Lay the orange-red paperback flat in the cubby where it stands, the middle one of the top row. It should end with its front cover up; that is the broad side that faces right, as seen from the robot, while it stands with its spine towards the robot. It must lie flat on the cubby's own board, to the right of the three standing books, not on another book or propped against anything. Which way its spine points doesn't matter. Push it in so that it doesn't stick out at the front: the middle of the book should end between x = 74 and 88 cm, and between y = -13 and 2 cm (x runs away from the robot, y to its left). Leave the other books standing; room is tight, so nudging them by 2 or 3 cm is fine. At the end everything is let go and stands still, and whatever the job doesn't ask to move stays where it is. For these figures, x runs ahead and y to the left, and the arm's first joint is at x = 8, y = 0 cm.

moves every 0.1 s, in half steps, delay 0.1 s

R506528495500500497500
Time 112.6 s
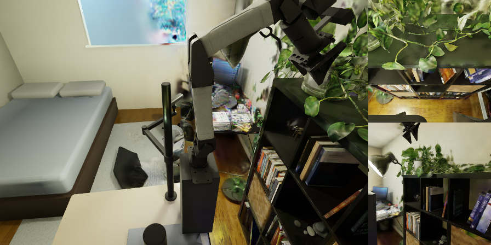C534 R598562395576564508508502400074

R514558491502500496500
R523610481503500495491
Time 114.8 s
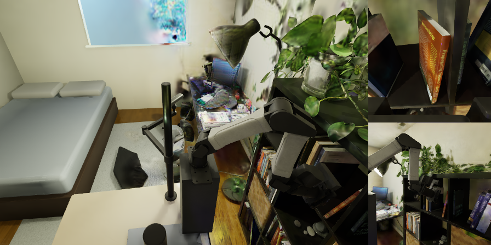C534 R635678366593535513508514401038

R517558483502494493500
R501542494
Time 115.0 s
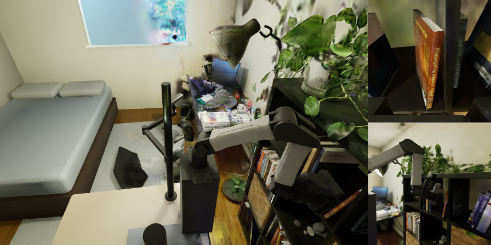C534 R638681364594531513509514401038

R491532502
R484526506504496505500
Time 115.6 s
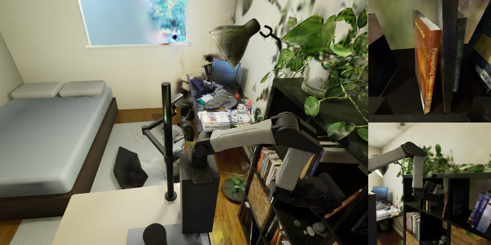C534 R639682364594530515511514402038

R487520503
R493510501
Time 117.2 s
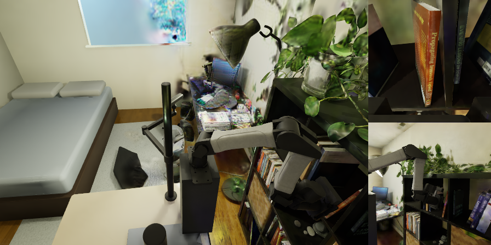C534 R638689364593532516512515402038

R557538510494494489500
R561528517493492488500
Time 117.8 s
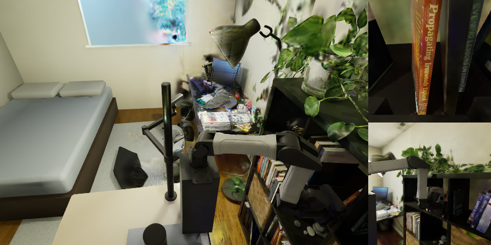C534 R650696364595525518516510402038

R553488526503496487500
R544490526504496489500
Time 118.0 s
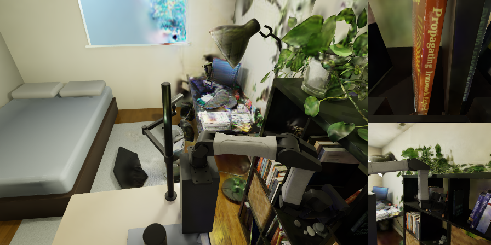C534 R654696365596521520518509402038

R529490520505498493500
R518492516505500496500
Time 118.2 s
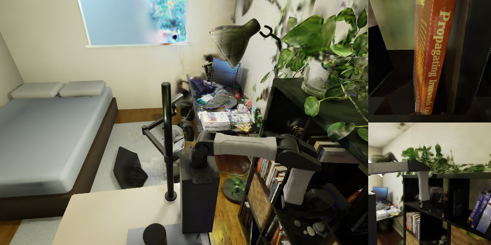C534 R656696366596520521519509402038

R516492513505500496462
R516492513505500496462
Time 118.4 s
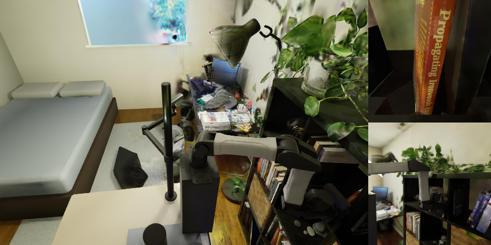C534 R656696367595519522521510403024

R516492507502502496476
R516492497500506497485
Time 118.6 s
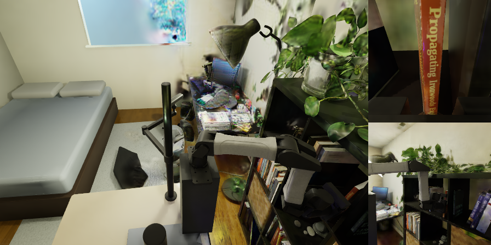C534 R657696369595519524522511403016

R512492495500506497485
R511492494499506498485
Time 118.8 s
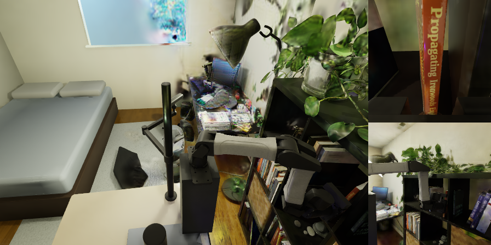C534 R657696369595519524522512403016

R502486499496504498490
R493478504495502497490
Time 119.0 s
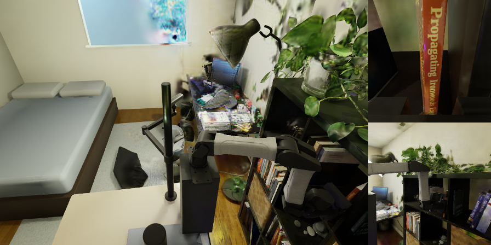C534 R657696369595519523521512403016

R476474509492500496490
R463470515489498496490
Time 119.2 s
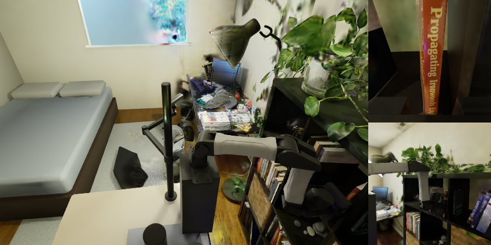C534 R657696369596519522520511403015

R456474518486494496490
R456478516485492494490
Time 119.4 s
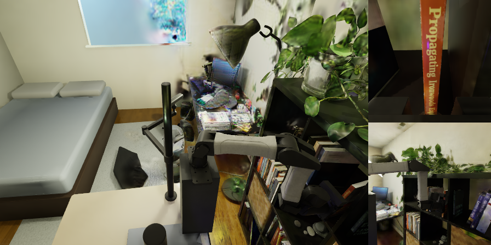C534 R654696370596520522520509403014

R465482514485492491490
R466488515486490493490
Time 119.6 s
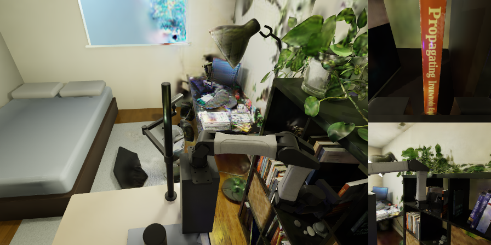C534 R651696371596520522521506402013

R486486511491490495490
R499486508493490495490
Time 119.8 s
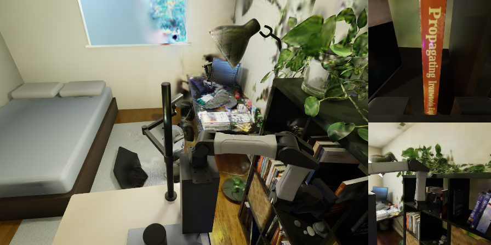C534 R650696371596519522521504402013

R502486506496492495524
R501486507497492497524
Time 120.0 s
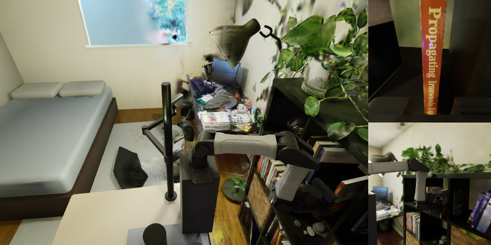C534 R650696371596519522522503402014

R501484507497492497523
R501486507497492497500
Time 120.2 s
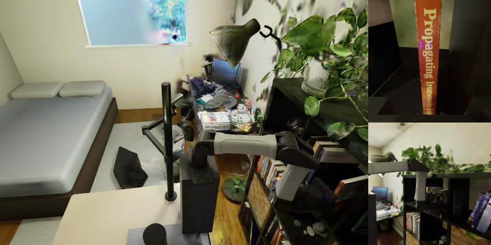C534 R650696371596519522522503402038

R501486507497492497500
R501486507497492497500
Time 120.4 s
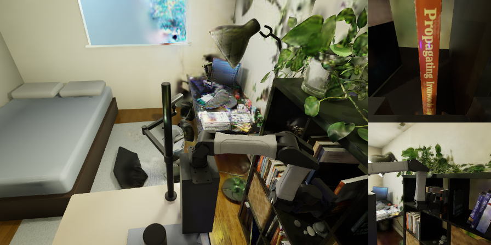C534 R650696371596519522522502402038

R501486507497492497500
R504466507500494497500
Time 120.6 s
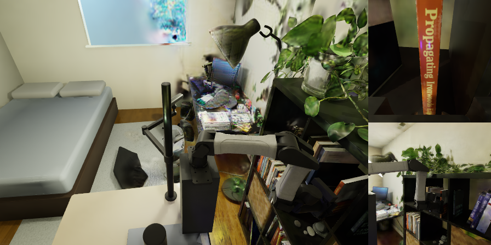C534 R650696371596519522522502402038

R508446506502494496500
R514416507503496495500
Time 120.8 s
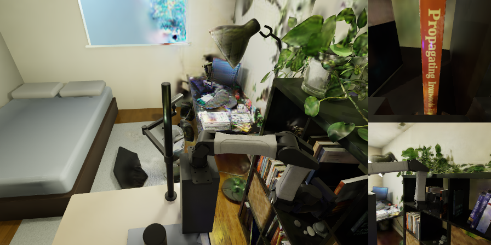C534 R649695372595519523523502403038

R522394505503496495500
R525382505506496495500
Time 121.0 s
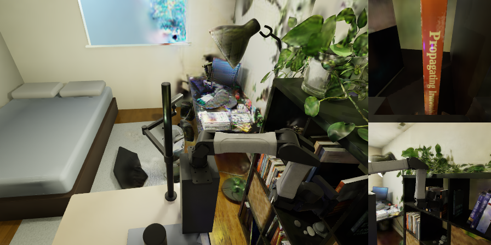C534 R651688372596518523523501403038

R521386506507498496500
R515402511511498501500
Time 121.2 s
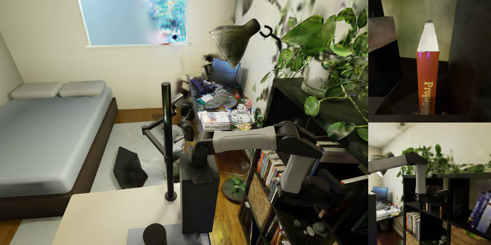C534 R654680371596515523524500403038

R509416514512498505500
R515448519512496508500
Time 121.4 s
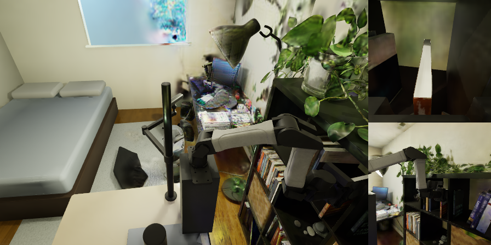C534 R657669370597512523523499403038

R522468523512494508500
R520490525510494510500
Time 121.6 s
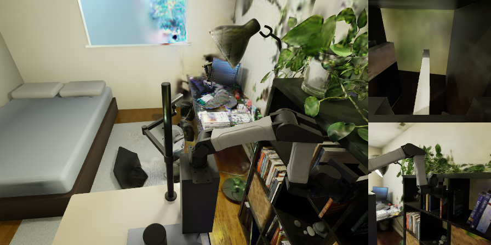C534 R658666371596512524524500403038

R520496525509494508500
R514496520508496506500
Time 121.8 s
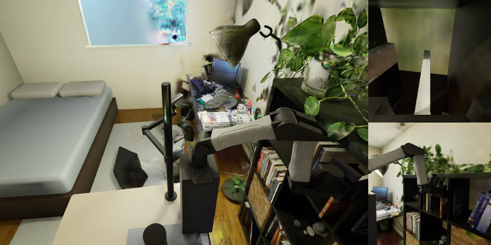C534 R659666372596513524524501403038

R508496516508496504500
R505496512508498504462
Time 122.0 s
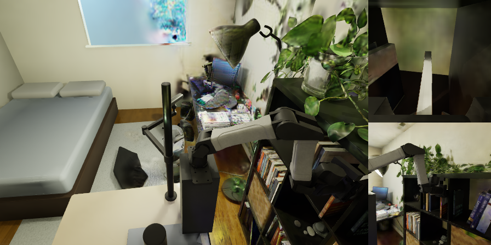C534 R660666372596514525525502403038

R505494512507498502462
R503494510507498502477
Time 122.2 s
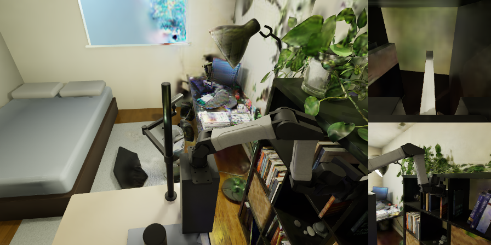C534 R660666373596514525525502403019

R503494510504498502486
R503494510504498502486
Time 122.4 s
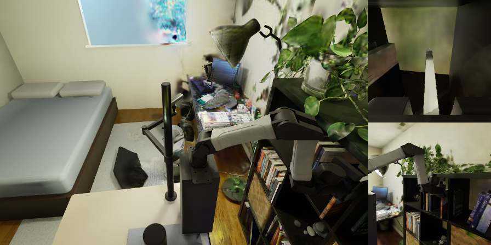C534 R660666373596514525525503403014

R503494510504498502486
R503494510504498502490
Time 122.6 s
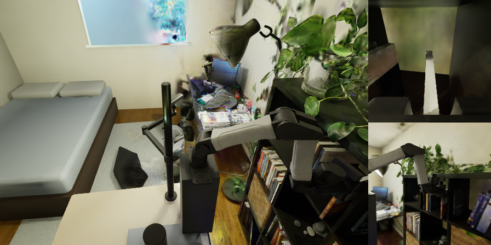C534 R660666373596514525525503403014

R502496509
R502496509
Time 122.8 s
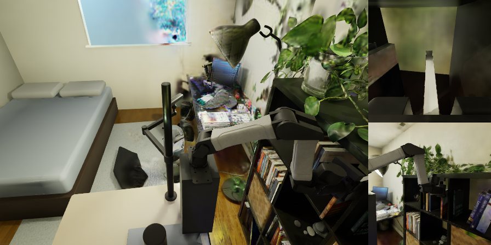C534 R660666373596514525525503403014

R502496509
R501496507
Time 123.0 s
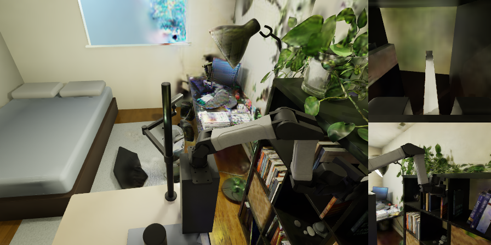C534 R660666373596514525525504403014

R499496508
R499496508
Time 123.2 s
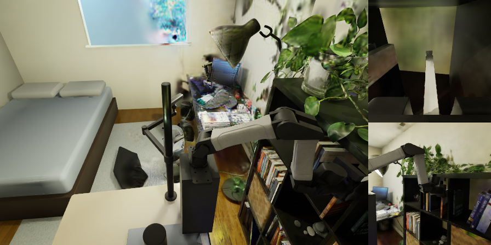C534 R661666373596514525525504403014

R499496508
R498498507
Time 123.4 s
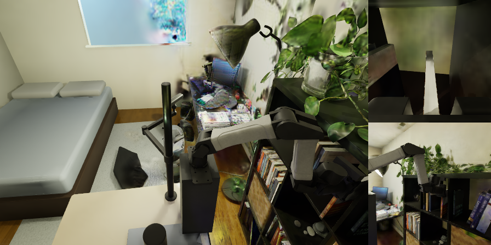C534 R661666373596515525524504403014

R499498506
R498498504
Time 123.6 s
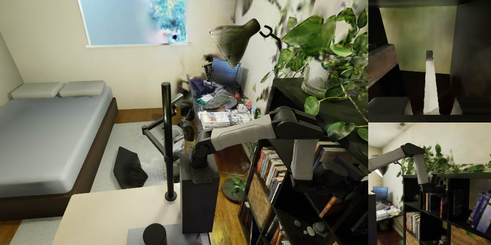C534 R661666373596515525524505403014

R498498504
R500496503
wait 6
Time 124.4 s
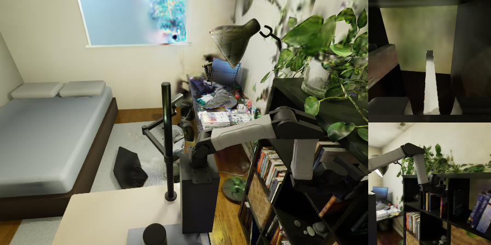C534 R661666374596515525525505403014

hold
hold
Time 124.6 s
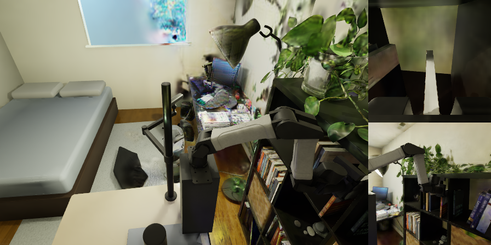C534 R661666374595515526525505403014

hold
hold
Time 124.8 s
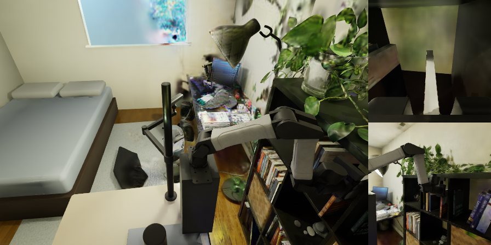C534 R660666374595515526526505403014

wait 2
R489502493497500505507
R477506491495500512500
